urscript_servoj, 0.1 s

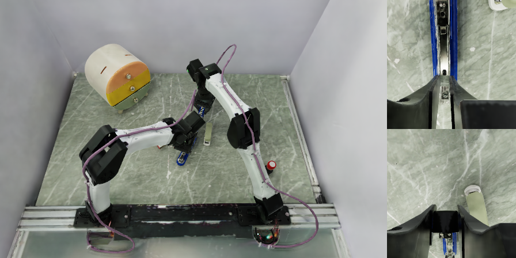R joints 28 145 145 -82 13 52, 444 -85 88, 24 -13 -96, -44 -90 2, 27. L joints -52 109 76 -35 -11 -25, 267 -4 49, 38 -19 -90, -42 -91 1, 12. Camera -186 4 948, 52 -4 -85, -2 -100 4
servoj([0.4883, 2.5228, 2.5315, -1.4261, 0.2347, 0.9129]) # right
rq_move(174) # right
servoj([-0.9090, 1.9017, 1.3342, -0.6100, -0.1997, -0.4289]) # left
rq_move(220) # left

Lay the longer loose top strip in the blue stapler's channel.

rq_move(188) # right
servoj([-0.9081, 1.8983, 1.3330, -0.6179, -0.2036, -0.4268]) # left
rq_move(232) # left
